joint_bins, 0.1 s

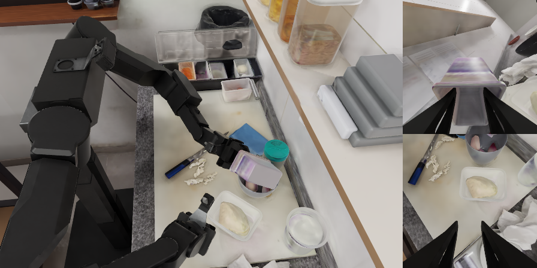R joints -74 90 99 -116 -69 21 30, 304 -329 167, 36 46 -81, 78 -62 -1, 38. L joints 44 -10 -80 78 1 22 13, 462 -165 199, 46 -84 29, -50 -52 -69, 46. Camera 266 -625 922, 7 64 -77, 99 -12 0

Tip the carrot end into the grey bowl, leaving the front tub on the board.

128 128 128 128 128 128 128 97 125 129 130 125 128 133 136 166
